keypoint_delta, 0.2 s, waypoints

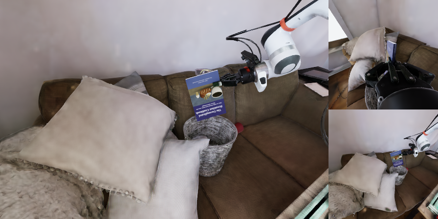R 267 358 763, -93 37 3, 9 14 99, 10. Camera 862, 4 57 82, 100 -7 0

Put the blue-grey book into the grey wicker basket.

R516510498498493513496489493
